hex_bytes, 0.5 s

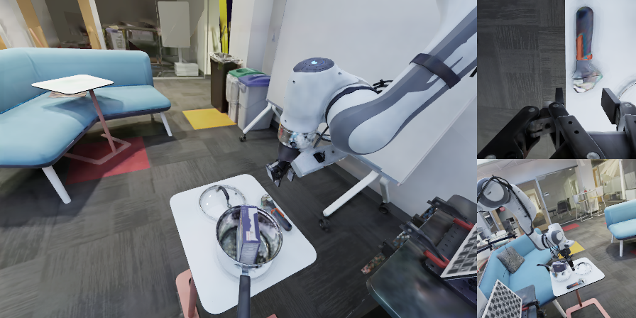R 186 380 451, 12 98 17, -88 19 -43, 42. Camera 537, 6 57 82, 99 -11 0

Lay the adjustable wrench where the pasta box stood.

8037FE7FE8047F87FD829
